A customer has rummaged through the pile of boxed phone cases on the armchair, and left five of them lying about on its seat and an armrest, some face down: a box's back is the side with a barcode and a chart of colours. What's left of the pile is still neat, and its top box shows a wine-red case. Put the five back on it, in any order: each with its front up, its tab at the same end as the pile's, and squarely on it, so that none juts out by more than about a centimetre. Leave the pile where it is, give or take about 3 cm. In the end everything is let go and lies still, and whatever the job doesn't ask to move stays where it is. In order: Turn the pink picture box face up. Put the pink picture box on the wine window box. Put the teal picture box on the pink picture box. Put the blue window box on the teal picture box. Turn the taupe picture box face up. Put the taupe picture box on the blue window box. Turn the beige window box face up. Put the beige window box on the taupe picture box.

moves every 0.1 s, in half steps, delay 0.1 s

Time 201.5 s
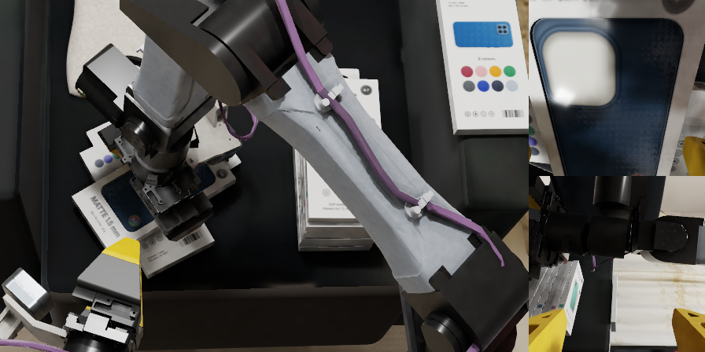C567 R493752334529501596499400501067 L496800370494600507557509419092

L504506502
L506510500
L508512500
L508514500
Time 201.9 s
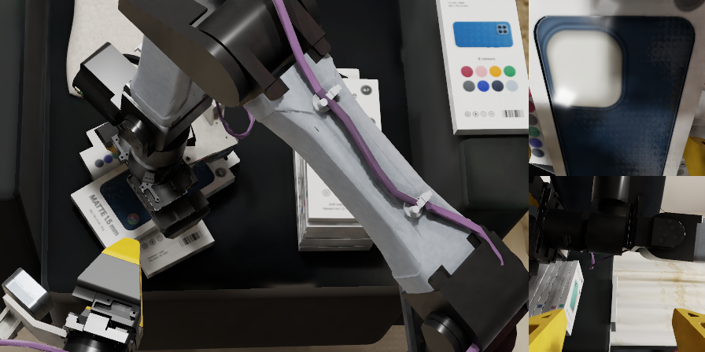C567 R493752334529501596499400501067 L496801371494600508557510419092

L508508500
L508504500
L506500502
L506500502
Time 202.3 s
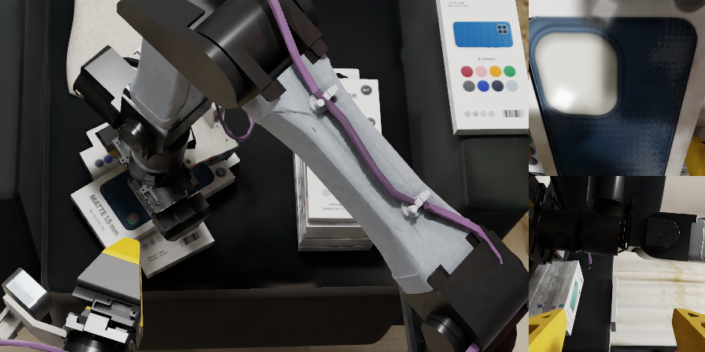C567 R493752334529501596499400501067 L496802371494600507557509419092

L506500502
L506500502
L506500500
L506500498
L506502496
L504500496
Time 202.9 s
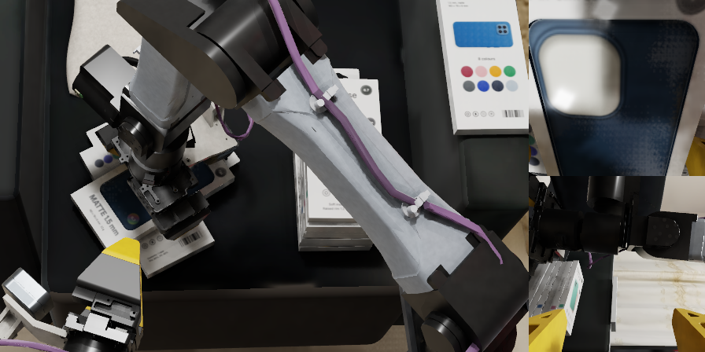C567 R493752334529501596499400501067 L496802371495600508558509419092

hold
hold
hold
hold
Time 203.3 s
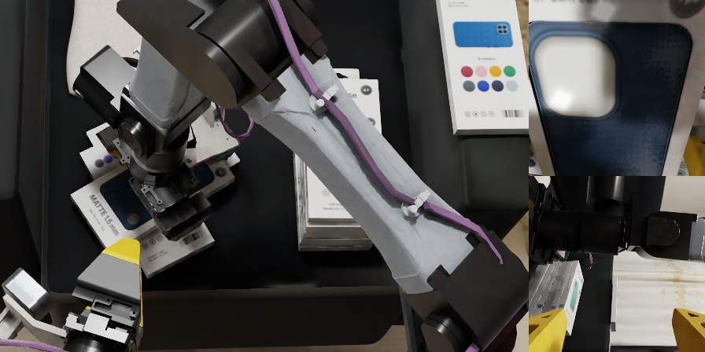C567 R493752334529501596499400501067 L496802371496600507558508419092

L500500500500500500493
L500500500500500500493
L500500502500500500486
L500500500500500500487
L500500500500500500488
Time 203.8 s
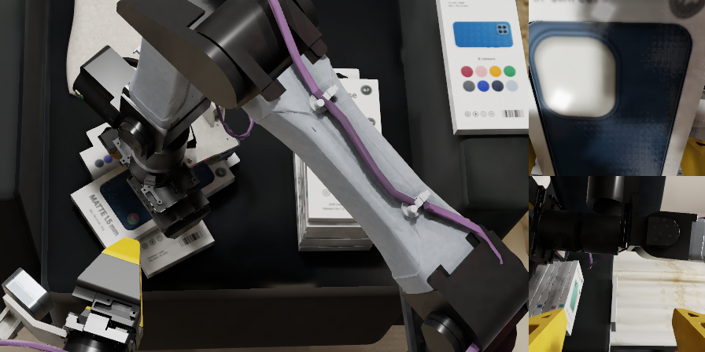C567 R493752334529501596499400501067 L496802371496600507558508419085

L500500500500500500493
L500500500500500500493
L500482500500500500493
L500462500
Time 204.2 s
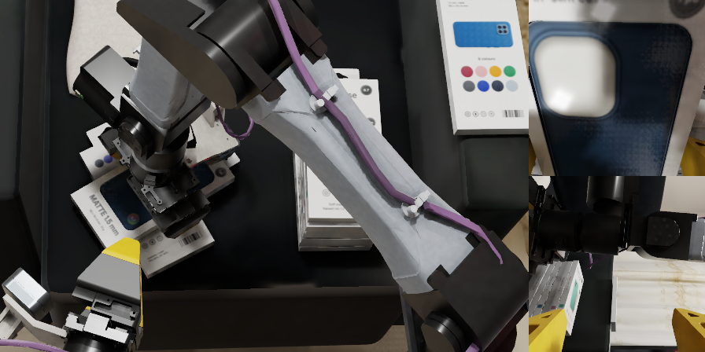C567 R493752334529501596499400501067 L496802371496600507558508419085

L504424500500494500490
L508388500500488500490
L507362512502472502490
L507358524506460508490
L531374524504452506490
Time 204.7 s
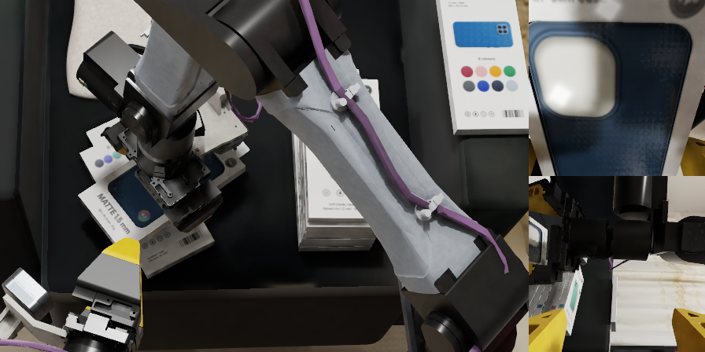C567 R493752334529501596499400501067 L499790369498600505565506424085

L556390511500448504490
L570416504496446502490
L574430504496444504490
L552446503498454506490
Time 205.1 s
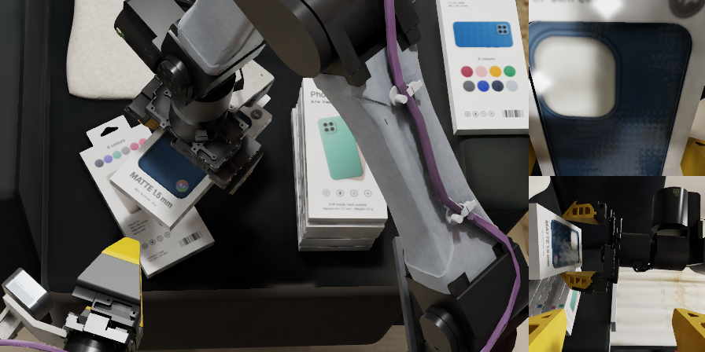C567 R493752334529501596499400501067 L508776373497600505580505441085

L552458505500454508490
L556464507499452510490
L546468508501458512490
L553472517503458512490
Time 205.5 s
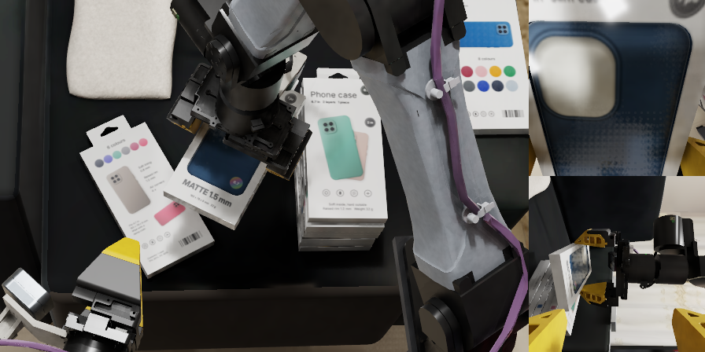C567 R493752334529501596499400501067 L520773372498600501591502458085

L553476519505454514490
L541476518505458514490
L547478522507458514490
L549480528509452514490
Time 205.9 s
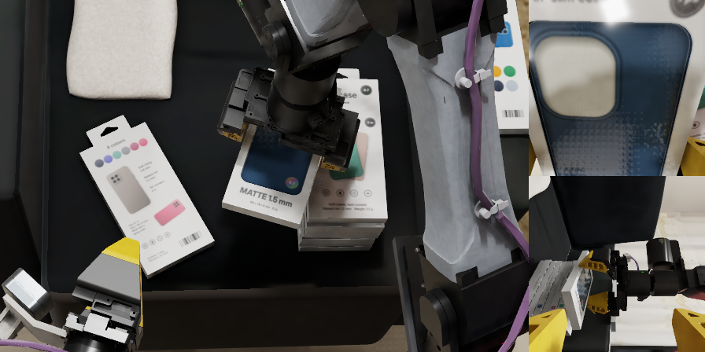C567 R493752334529501596499400501067 L531773372498600497596501472085

L539480524511458515490
L545484526511464515490
L541486526511468515490
L537488530513470515490
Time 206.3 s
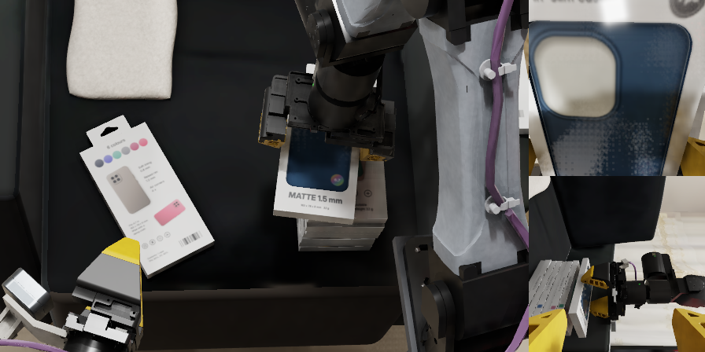C567 R493752334529501596499400501067 L543773373497600495600502491085

L531488528513476513490
L515498523511482513490
L505506518509488512490
L501512516509492510490
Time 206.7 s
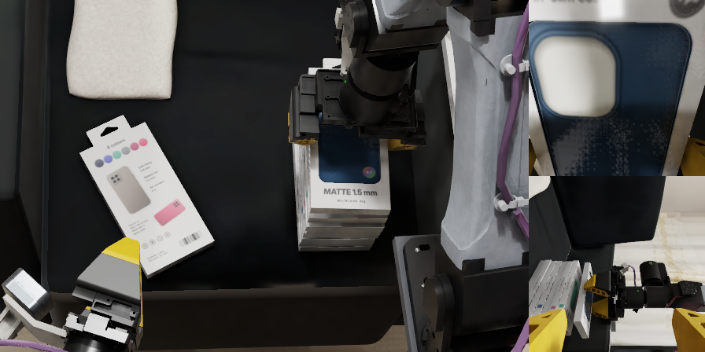C567 R493752334529501596499400501067 L550773375496600496600504501085

L499516512507496510490
L495512514507498510490
L491512516509500510490
L489512519509500510490
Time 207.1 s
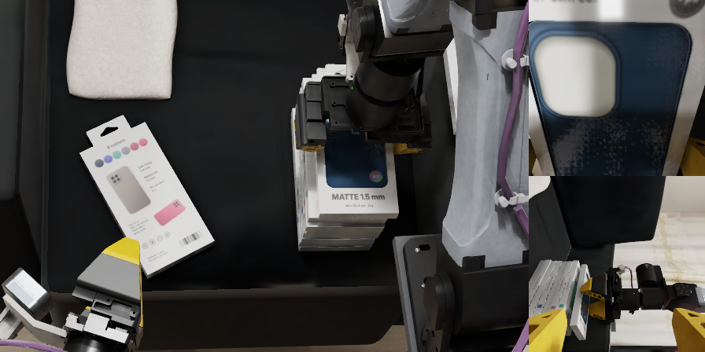C567 R493752334529501596499400501067 L551776375496600495600504504085

L487514519509500510490
L487514517509502510490
L487508523511502511490
L487504523511502511490
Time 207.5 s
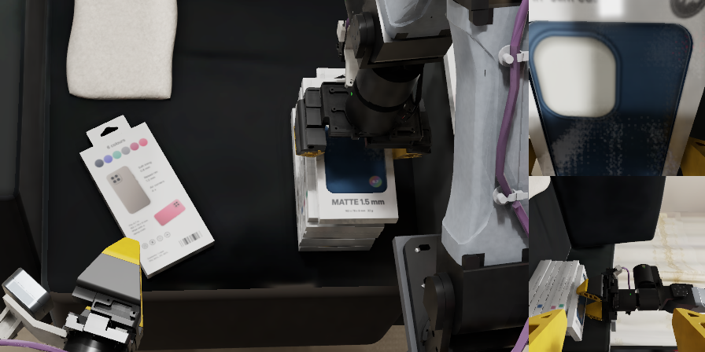C567 R493752334529501596499400501067 L551778374496600495600504504085

L489502523509502510490
L489502523509502510490
L489502521509502510490
L487500521509502510490
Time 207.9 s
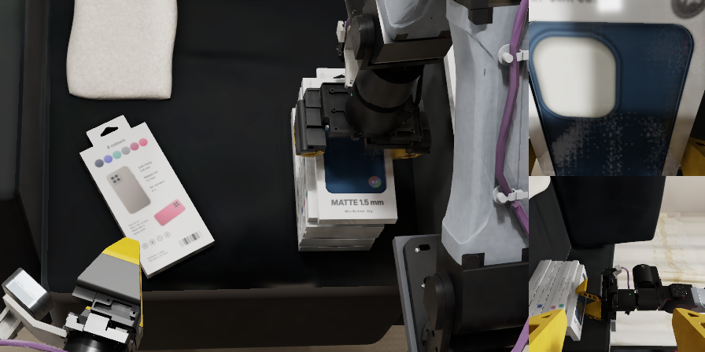C567 R493752334529501596499400501067 L551778375495600495600505504085

L489500519508502508490
L491498516506502506490
L494498508
L498498506
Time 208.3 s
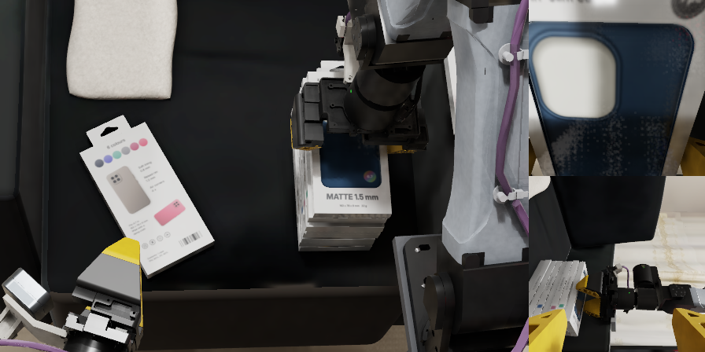C567 R493752334529501596499400501067 L550779377492600498600508504085

L498498502
hold
hold
L500498500500500500514
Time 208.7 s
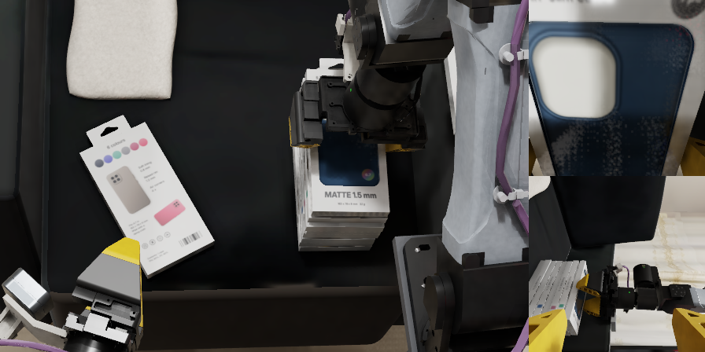C567 R493752334529501596499400501067 L550779377491600499600509504085

L500498500500500500509
L500498500500500500507
hold
hold
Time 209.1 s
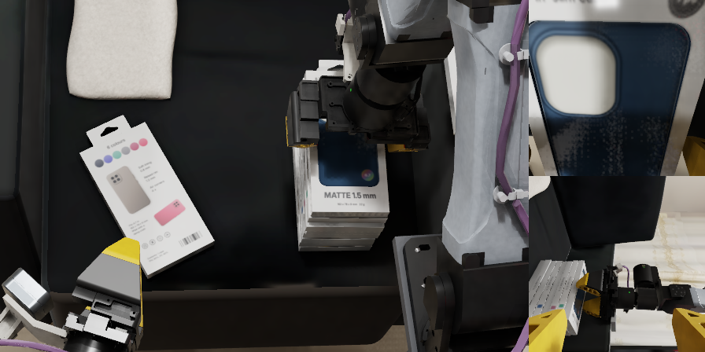C567 R493752334529501596499400501067 L550779377491600499600509504092

hold
L497482518508500500500
L496464536514500501500
L492446536514500501500
L490428532512500501500
L463434514508496500500
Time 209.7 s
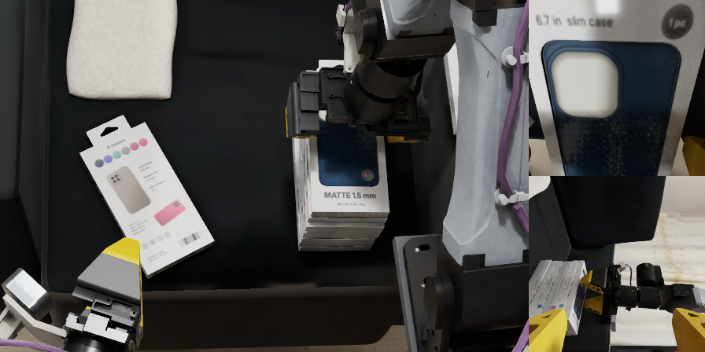C567 R493752334529501596499400501067 L549776380490599503599510504092

L438450491500492500500
L429470476494490498500
L421482470492486498500
L421484482494486498500
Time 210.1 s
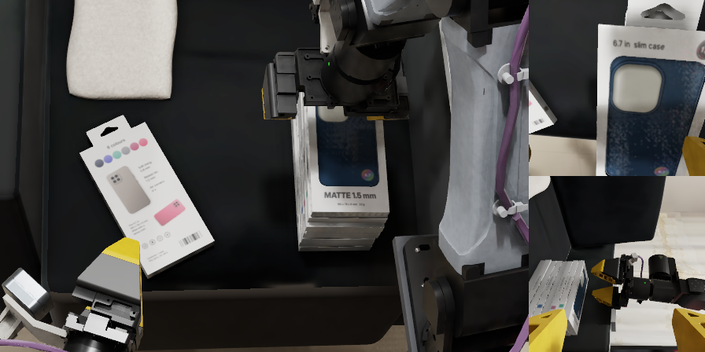C567 R493752334529501596499400501067 L541770381489599505599510510092

L414486490496482498500
L434488493498486498500
L437498483494486496500
L437508473492484494500
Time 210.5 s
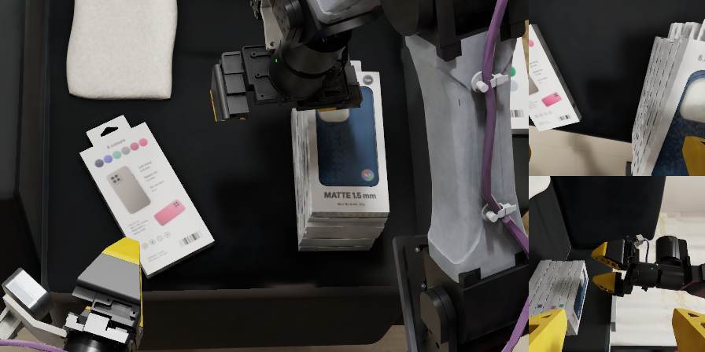C567 R493752334529501596499400501067 L528768381488599505597511520092

L423514472490480494500
L443518471490484494500
L449526469490484492500
L448532467488484491500
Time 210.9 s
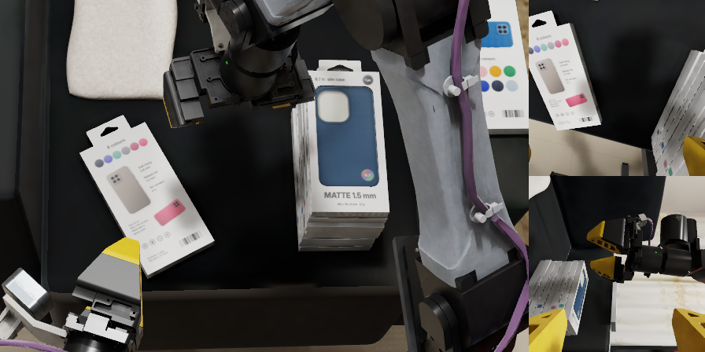C567 R493752334529501596499400501067 L516768380487599503595511530092

L433538471490480492500
L447530469492484492500
L455540470492482492500
L467550472491484490500
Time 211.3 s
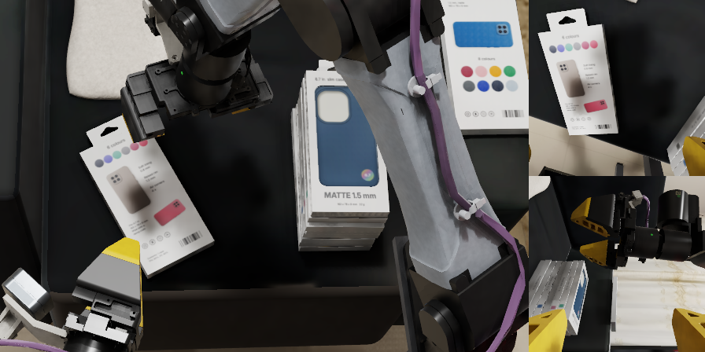C567 R493752334529501596499400501067 L505772379488599501591511540092

L465560476491482490500
L467554470492482492500
L483534471492486492500
L495532476494488492500
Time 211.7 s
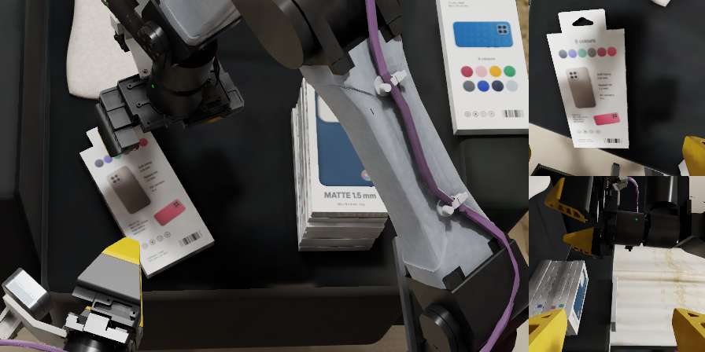C567 R493752334529501596499400501067 L498780378489599498589510545092

L501532482494490494500
L501538482494490494500
L503536480496490494500
L499532480496490494500
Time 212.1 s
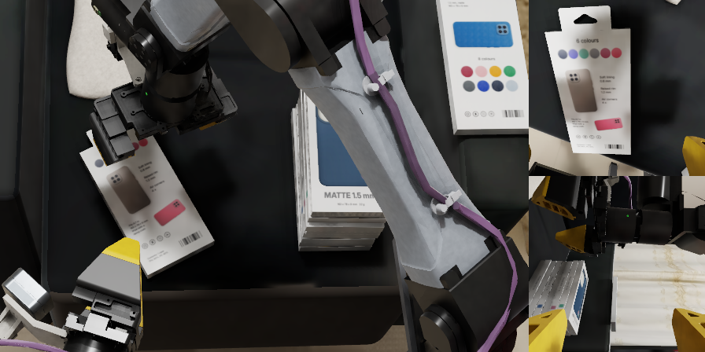C567 R493752334529501596499400501067 L498783377491600497588510546092

L497528484498490496500
L493528488498490496500
L495530488498492498500
L495526488500492498500
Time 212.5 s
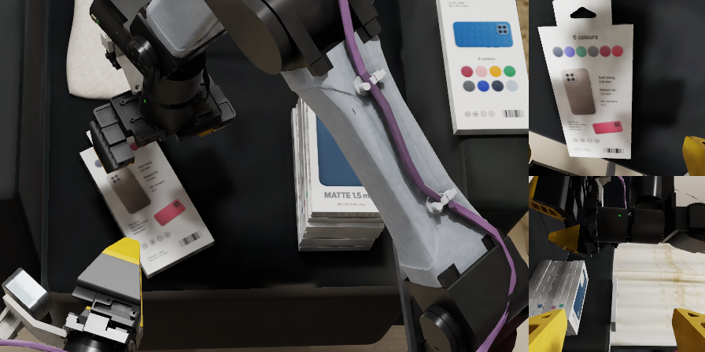C567 R493752334529501596499400501067 L498786377492600496588509547092

L497520486500492498500
L497514488500492498500
L497512488500492498500
L497512488500492498500
L497512488500492498500
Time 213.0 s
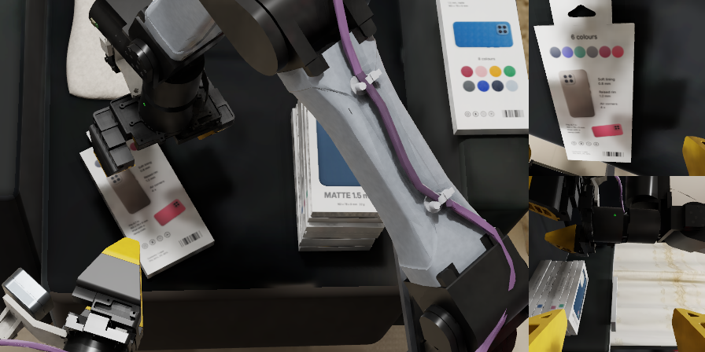C567 R493752334529501596499400501067 L498787376492600495587509548092

L497512490500494498500
L500508496
hold
L500500506
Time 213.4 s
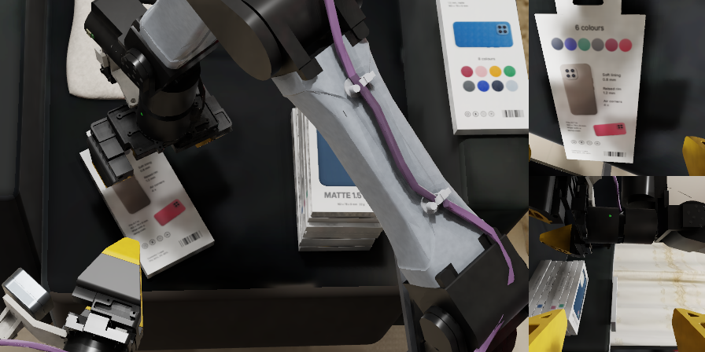C567 R493752334529501596499400501067 L497789374493600494586509550092

L500498504
hold
hold
hold
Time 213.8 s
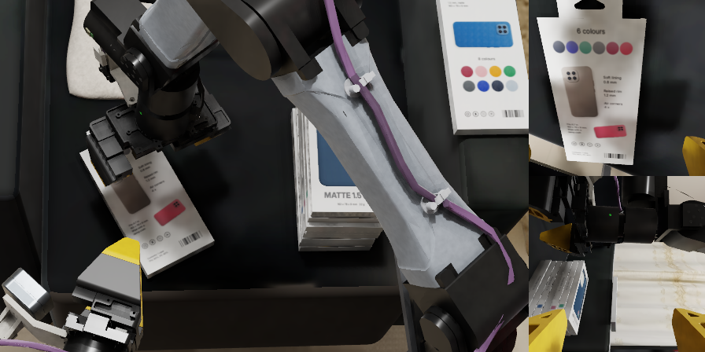C567 R493752334529501596499400501067 L497789375492600495586509551092

L502514494
L503528488
L503546480
L503554474
L499548476
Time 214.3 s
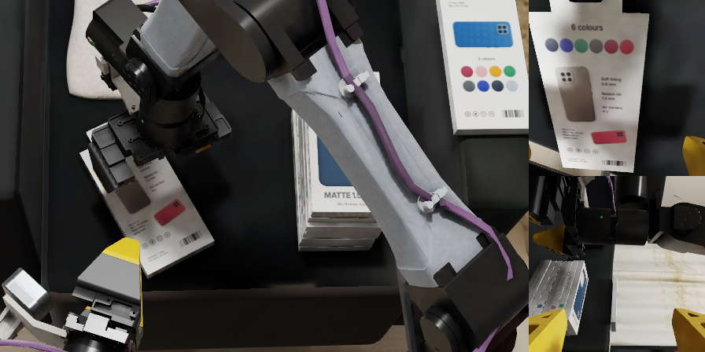C567 R493752334529501596499400501067 L497793373493600495585509551092

L497534486
L492524494
L490520497502506502500
L490520496502506500500
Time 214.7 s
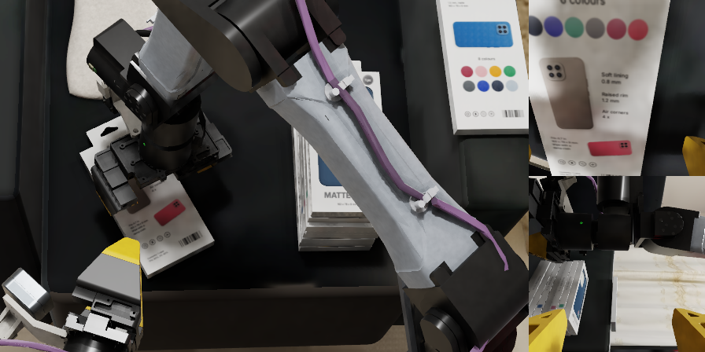C567 R493752334529501596499400501067 L498799370493600494585509552092

L492520492
L496516492
L496516494
L494516496
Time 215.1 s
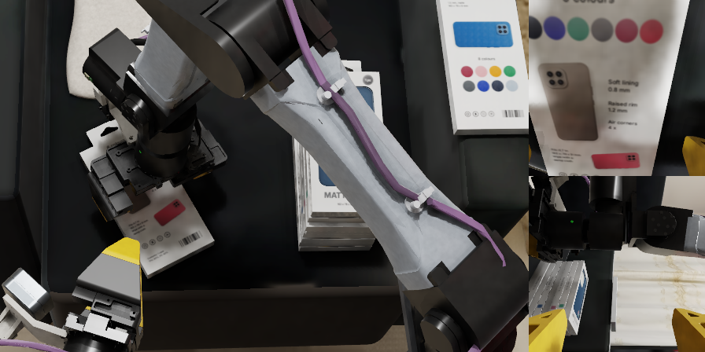C567 R493752334529501596499400501067 L497802369493600494585509552092

L494514498
L496508496
L500504498
hold
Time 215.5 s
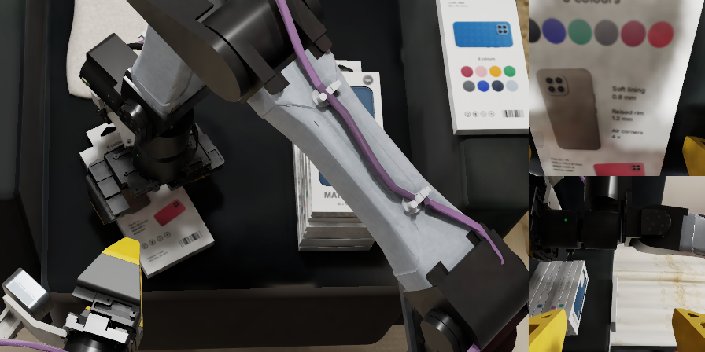C567 R493752334529501596499400501067 L496803369493600495585509552092

hold
hold
hold
hold
hold
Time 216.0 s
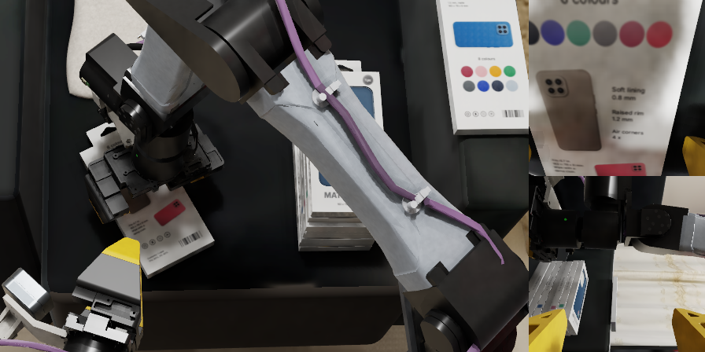C567 R493752334529501596499400501067 L496804369493600495586509550092

hold
hold
hold
L494502498
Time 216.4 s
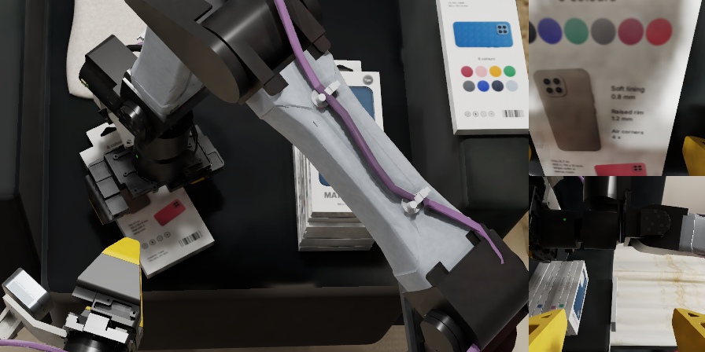C567 R493752334529501596499400501067 L496804369493600495586509550092

L490504494
L490504494
L494504494
L496502496
L498504498
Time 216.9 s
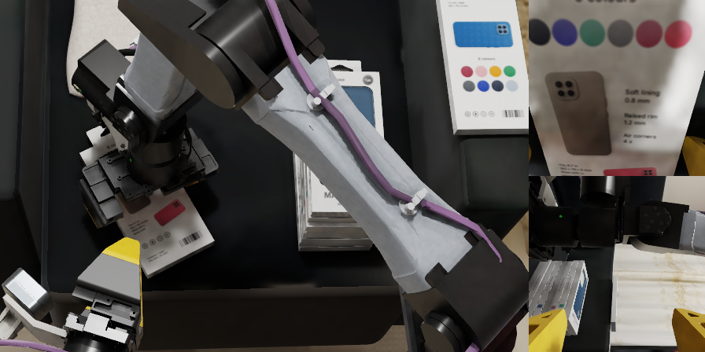C567 R493752334529501596499400501067 L495804368493600495586508550092

L498508498
L500512496
L500514498
L500508498
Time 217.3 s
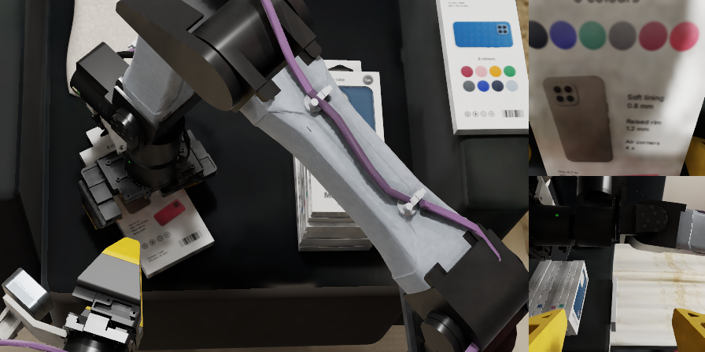C567 R493752334529501596499400501067 L494806368493600495586508550092

hold
hold
hold
L498498500500500502493
L498498500500500502493
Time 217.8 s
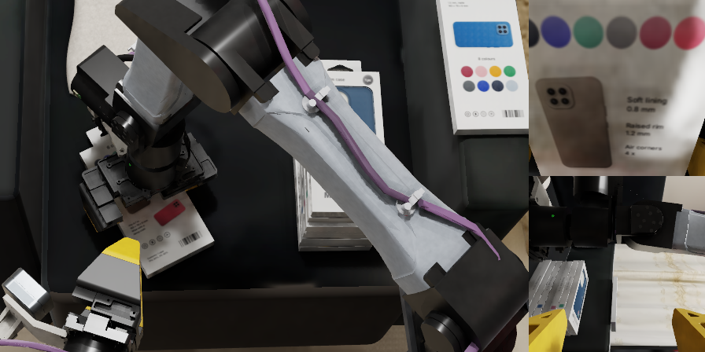C567 R493752334529501596499400501067 L494807368493600495586508550091

L500498500500500502486
L500498500498500502486
L500498500498500500493
L500498498498500500493
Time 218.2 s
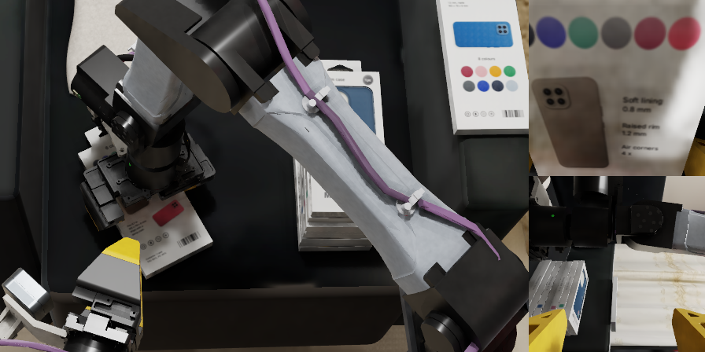C567 R493752334529501596499400501067 L494807368493600495586508550088

R504500508 L500478500500500502493
R505500516 L500456500
R509500528 L502428502500510500490
R508500536 L499400510500518502490
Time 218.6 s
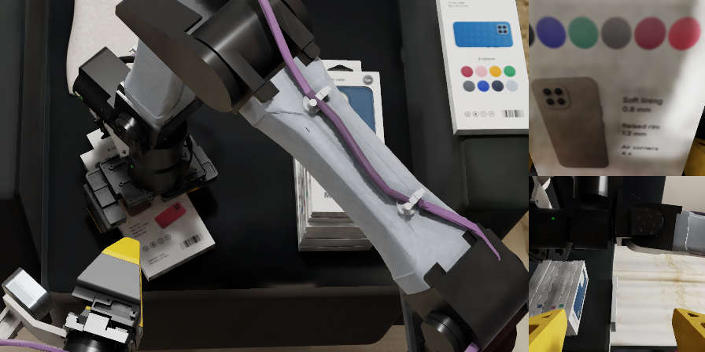C567 R493752334529501596499400501067 L495807367494600495586508550088

R514506537 L491396522502520504490
R522518545 L497392528502532504490
R521524553494498494500 L513398523498544500490
R519524557494496494500 L535400520494554496490
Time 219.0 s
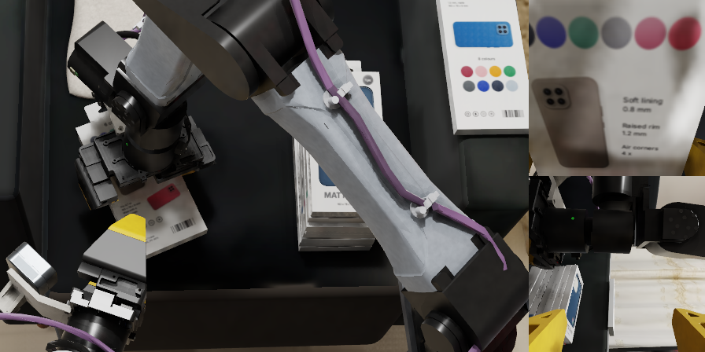C567 R494749340530499595502400499067 L493793369490600498590510542088

R517522555494496494500 L543398526494560496490
R512522537494496494500 L544396532494562496490
R503522520492496494500 L546396532496562496490
R500524508492496494500 L546398532496562496490
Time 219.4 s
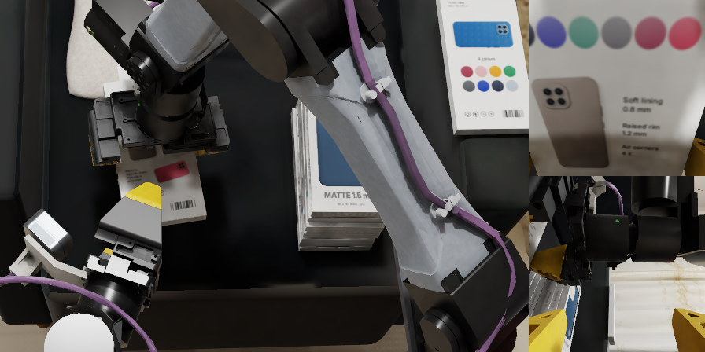C567 R497749347531499595502400498067 L497781374489599499598510516088

R498520504494496494500 L551400529494562496490
R498518504496496496500 L553400523494558494490
R498516502 L555398519494554494490
R500514502 L550410509494544492490
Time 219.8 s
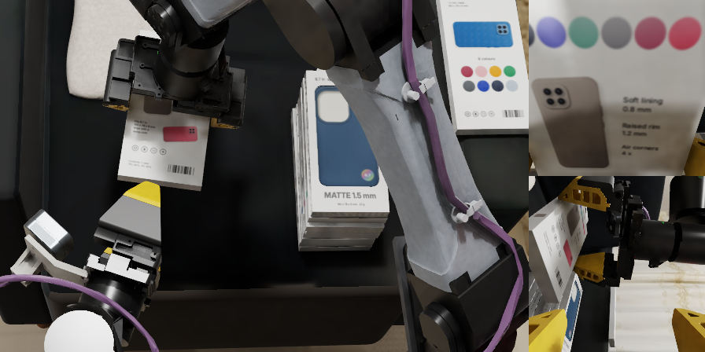C567 R497750348530500596501400500067 L500769380488599502599512491088

R500508502 L533426472494530492490
L521442437494518492490
L518452421494510492490
R502498502 L504462420496504494490
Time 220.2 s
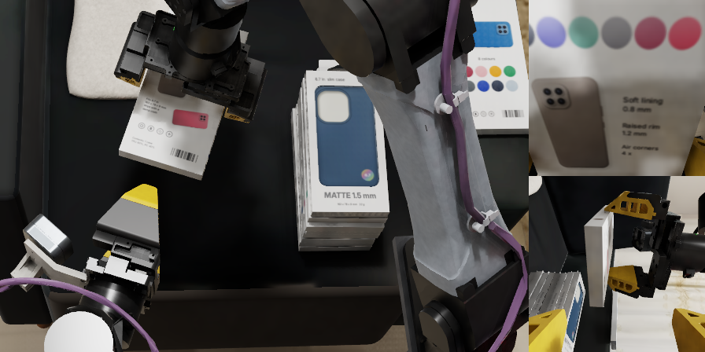C567 R496752348528501596499400501067 L504759378489599502596511473088

L497470436500504496490
L499476450502506496490
L502478470502506496490
R504500500500502500493 L499478480506506498490
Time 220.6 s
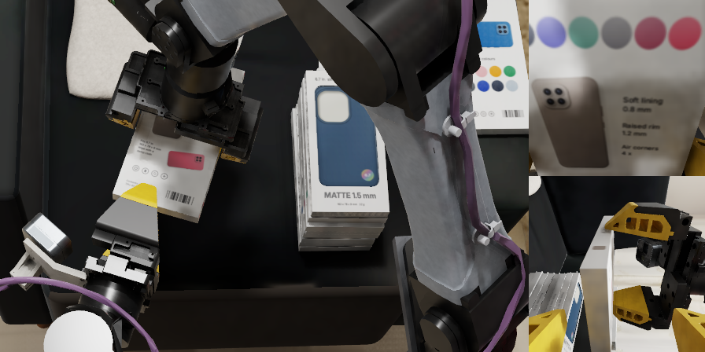C567 R496752348528501596499400501067 L503757367492600499596508473088

R504500500500502500493 L497476486506504500490
R502500500500502500486 L497476482506504500490
R502500500500500500486 L497476486506502500490
R502500500500500500489 L497476488508502500490
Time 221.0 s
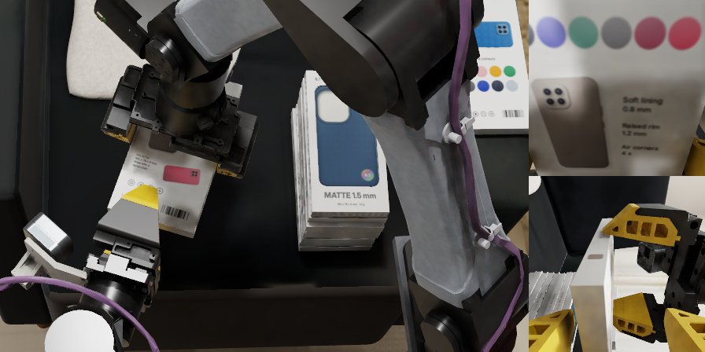C567 R496752348528501596499400501053 L502757363493600499596507472088

L499478488508502502490
L497478488508502502490
L498478492506502502490
L498478500506502500490
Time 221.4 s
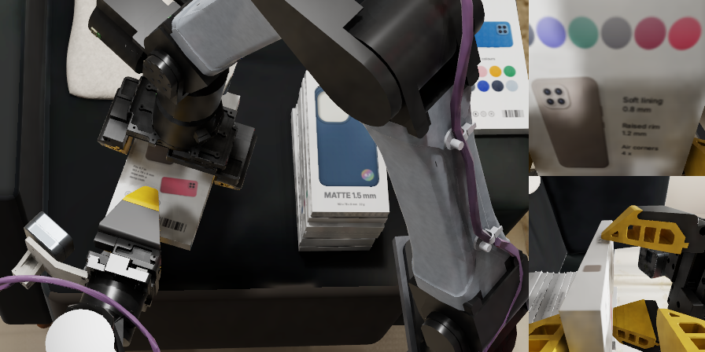C567 R496752348528501596499400501046 L502757360493600499596507472088

L500478504506502500490
L500478504506502500490
L500478504506502500490
L502478504506502502490
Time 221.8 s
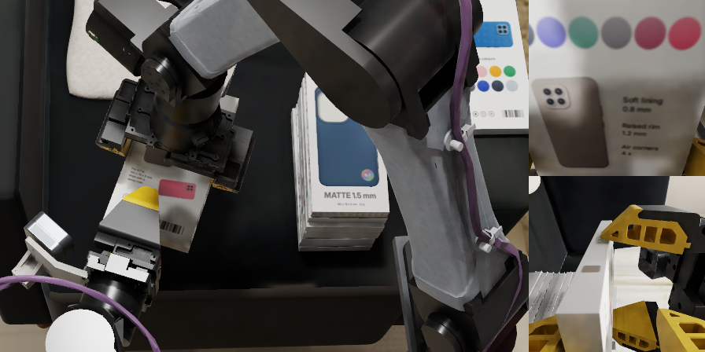C567 R496752348528501596499400501046 L501757360493600499596507472088

L502480504
L506488500
L506498498
R498496500 L508504496
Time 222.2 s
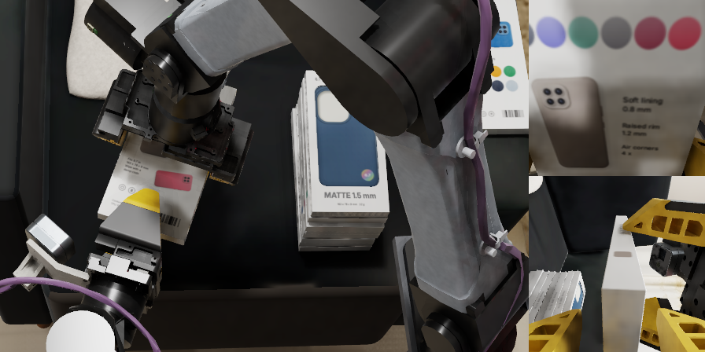C567 R497753348528501596499400502046 L500754361491600502595509471088

R498494500 L506502496
R498494500 L504502498
R498494500 L504502498
R498492500 L504502498
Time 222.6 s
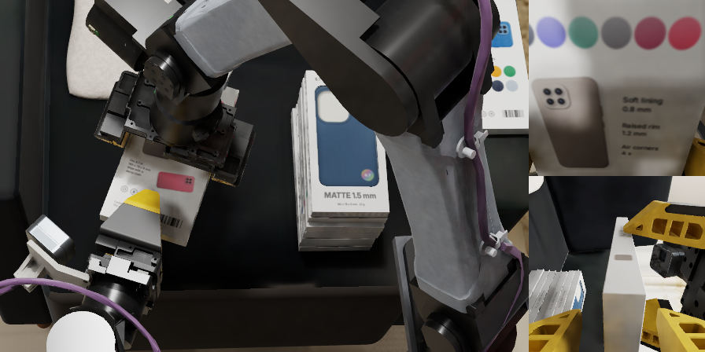C567 R497753348528501596499400502046 L501754360491600502595509471088

R498492502 L504502498
R498492502 L504502498
R498490502
R498490502
R498490502
R498492502502500502493
R498492502502500502493
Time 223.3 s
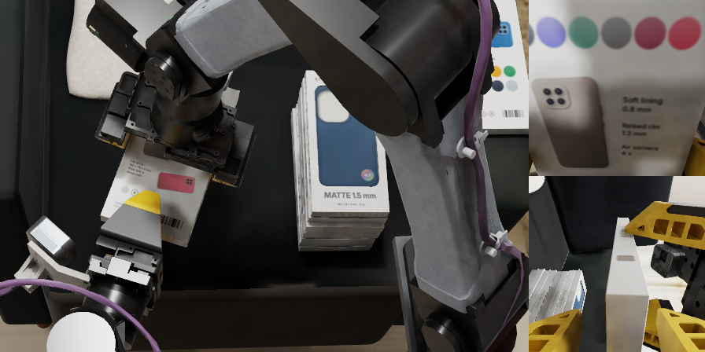C567 R497753348528502596498400502044 L501754360491600502595509471088

R498492502502500502486
R498492502502500502486
R498492502502500502486
R498492502502500502486
